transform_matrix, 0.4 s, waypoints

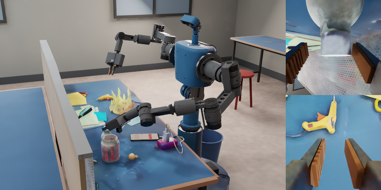R 387 -536 172, 38 28 -88, 60 -80 0, 19. L 598 175 88, 49 -65 -58, 80 60 1, 49. Camera 950 1675 828, -32 -88 -34, -94 35 0
right matrix: 0.709 0.595 0.377 0.387 0.524 -0.803 0.282 -0.536 0.471 -0.003 -0.882 0.172; gripper: 0.019
left matrix: -0.343 0.800 0.492 0.598 0.465 0.600 -0.651 0.175 -0.816 0.006 -0.578 0.088; gripper: 0.049

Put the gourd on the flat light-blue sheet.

right matrix: 0.710 0.595 0.377 0.387 0.524 -0.803 0.282 -0.535 0.471 -0.002 -0.882 0.172; gripper: 0.020
left matrix: -0.337 0.797 0.500 0.599 0.460 0.603 -0.651 0.175 -0.821 0.011 -0.571 0.187
